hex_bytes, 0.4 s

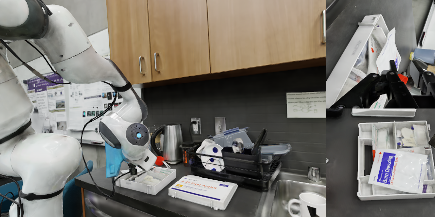R -161 263 821, -24 52 82, -13 -85 50, 28. Camera 382, 0 3 100, 100 6 0

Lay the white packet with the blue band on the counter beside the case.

8126E391678A57FAA4AD0
